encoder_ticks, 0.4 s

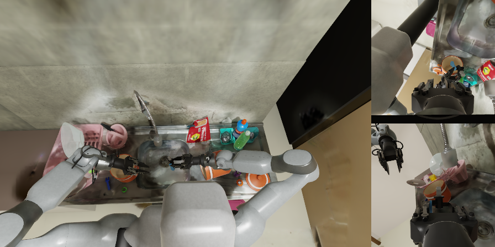R joints 53 37 -120 121 104 11 -26, 336 44 327, 6 94 -34, 85 -23 -48, 50. L joints 58 39 -9 -122 87 1 -66, 267 166 455, -9 -83 -55, 92 14 -36, 34. Camera 31 -9 1378, 47 -3 -88, -4 -100 1
2652,2469,678,3425,3235,2177,1748,50,2708,2497,1949,661,3038,2056,1297,34

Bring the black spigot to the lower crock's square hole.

2494,2517,779,3428,3132,2381,1686,38,2706,2497,1949,661,3038,2056,1298,33
